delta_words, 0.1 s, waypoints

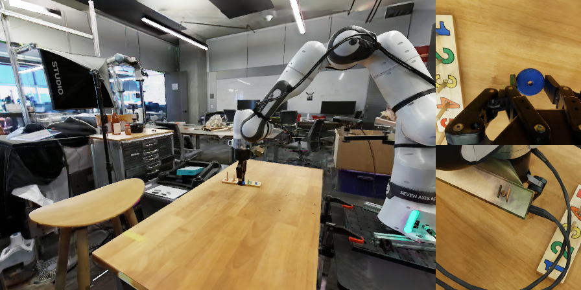R 113 364 874, -1 100 -2, -31 -2 -95, 38. Camera 433, 0 20 98, 100 0 0

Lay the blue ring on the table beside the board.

R left 19 down 6 near 62 tipaway 2 tipright 1 close 38
